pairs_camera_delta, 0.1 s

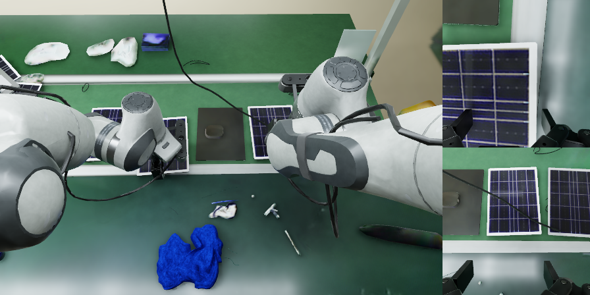R 191 -32 823, 0 23 97, 100 -1 0, 88. L -194 53 1011, -1 46 89, 8 89 -45, 88. Camera 877, 0 -57 -82

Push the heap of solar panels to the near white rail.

R: position x=+0 y=+0 z=+0 rotation rx=+0.0 ry=+0.0 rz=+0.0 | L: position x=-1 y=-3 z=+2 rotation rx=+0.2 ry=-0.3 rz=+0.1 grip=-1
